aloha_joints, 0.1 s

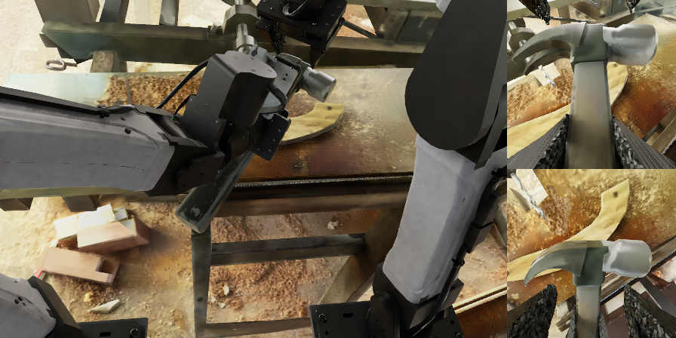R joints 20 107 108 -84 10 54, 359 -118 210, 18 -11 -98, -57 -82 -1, 58. L joints -50 86 41 15 -16 -1, 304 -76 146, 74 -47 -48, -59 -80 -11, 33. Camera -84 1 549, 57 -9 -82, -8 -100 5
[-0.875, 1.497, 0.711, 0.266, -0.279, -0.024, 0.35, 0.347, 1.862, 1.891, -1.458, 0.174, 0.935, 0.62]

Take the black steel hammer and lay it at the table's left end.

[-0.867, 1.481, 0.712, 0.367, -0.291, -0.031, 0.01, 0.336, 1.761, 1.812, -1.386, 0.295, 0.875, 0.62]
